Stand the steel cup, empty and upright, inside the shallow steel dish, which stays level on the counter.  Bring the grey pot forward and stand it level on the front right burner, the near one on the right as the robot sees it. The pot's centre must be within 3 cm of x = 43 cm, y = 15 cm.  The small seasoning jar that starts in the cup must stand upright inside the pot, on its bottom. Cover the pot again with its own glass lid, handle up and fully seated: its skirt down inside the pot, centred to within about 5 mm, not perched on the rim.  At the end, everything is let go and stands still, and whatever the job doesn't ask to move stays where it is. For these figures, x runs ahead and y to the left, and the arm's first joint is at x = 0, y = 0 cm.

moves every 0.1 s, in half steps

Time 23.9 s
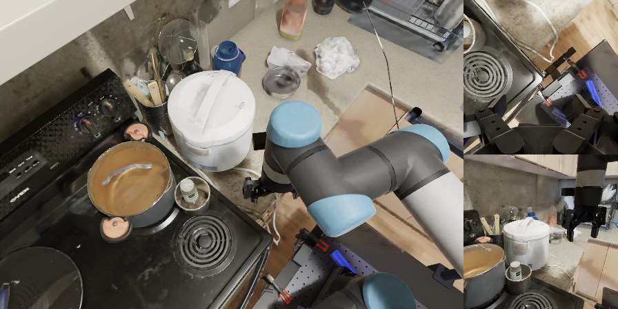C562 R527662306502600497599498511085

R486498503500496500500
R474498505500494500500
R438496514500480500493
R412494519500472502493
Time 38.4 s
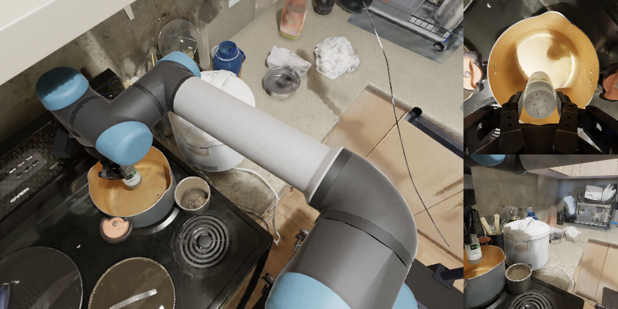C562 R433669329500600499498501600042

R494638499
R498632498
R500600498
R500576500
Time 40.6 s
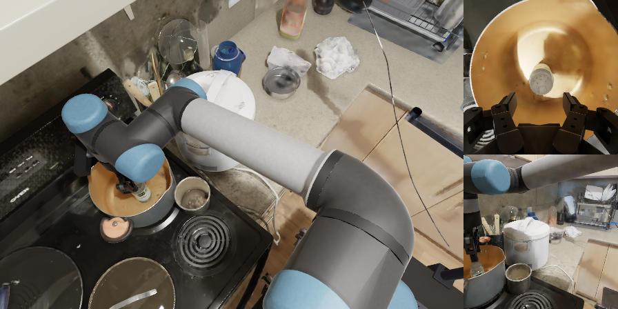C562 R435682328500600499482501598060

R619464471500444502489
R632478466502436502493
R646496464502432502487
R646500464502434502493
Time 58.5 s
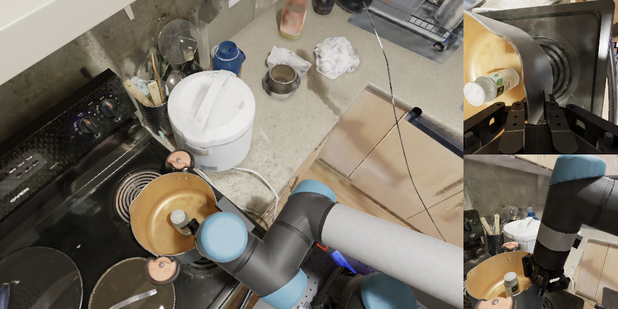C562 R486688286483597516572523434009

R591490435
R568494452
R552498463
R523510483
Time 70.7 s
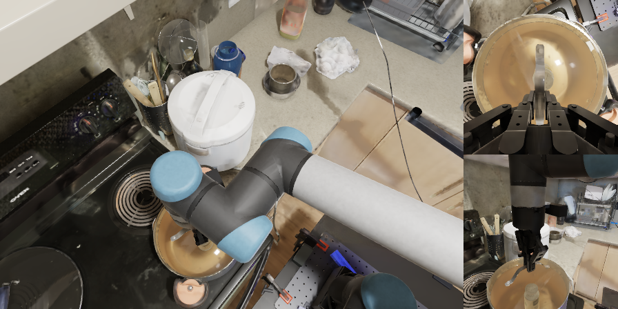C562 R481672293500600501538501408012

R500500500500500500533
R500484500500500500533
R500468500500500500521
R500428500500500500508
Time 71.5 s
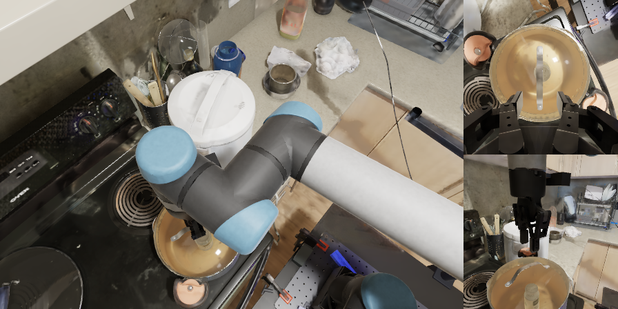C562 R481656293500600500538500408045

R500482500
R500496500
R500496500
R500496500
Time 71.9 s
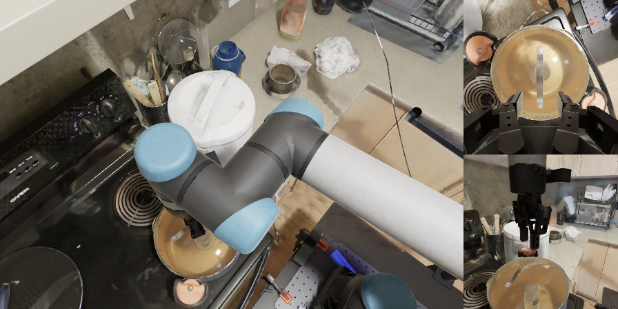C562 R481654293500600500538500408045

hold
hold
hold
hold
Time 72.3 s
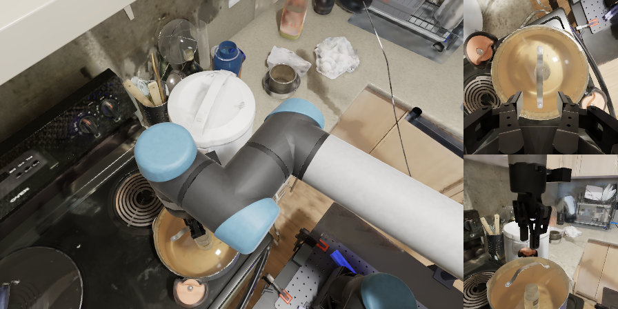C562 R481654293500600500538500408045

hold
hold
hold
hold
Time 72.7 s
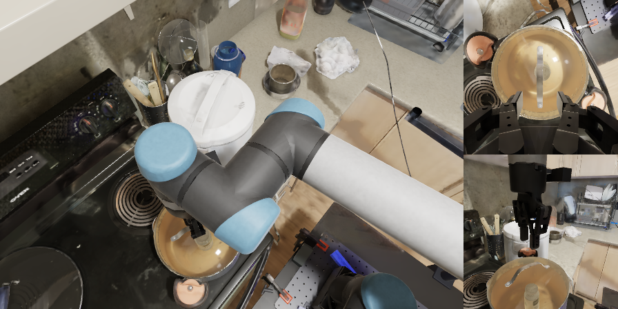C562 R481654293500600500538500408045

done
